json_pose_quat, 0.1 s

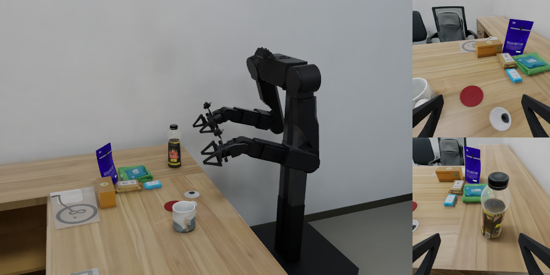R 340 -218 210, 93 3 -37, 3 -100 -1, 99. L 437 161 211, 92 -23 -30, -24 -97 1, 99. Camera 970 1697 895, -31 -89 -34, -94 33 0
{"right": {"position": [0.340, -0.218, 0.210], "rotation": [0.014, -0.829, -0.009, -0.559], "gripper": 0.099}, "left": {"position": [0.437, 0.161, 0.211], "rotation": [0.075, 0.802, -0.094, 0.586], "gripper": 0.099}}

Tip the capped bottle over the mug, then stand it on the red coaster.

{"right": {"position": [0.313, -0.220, 0.216], "rotation": [0.012, -0.826, -0.007, -0.564]}, "left": {"position": [0.436, 0.095, 0.191], "rotation": [0.148, 0.786, -0.179, 0.573]}}
